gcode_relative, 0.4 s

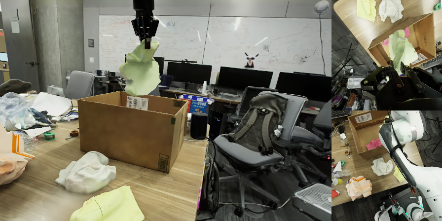R 651 -81 515, 21 -4 -98, 60 79 9, 20. Camera 3 -264 436, 96 12 -25, 15 -99 9

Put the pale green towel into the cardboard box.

G91 G1 X47.5 Y6.7 Z-1.6 A-0.3 B-4.0 C0.4 S0.0
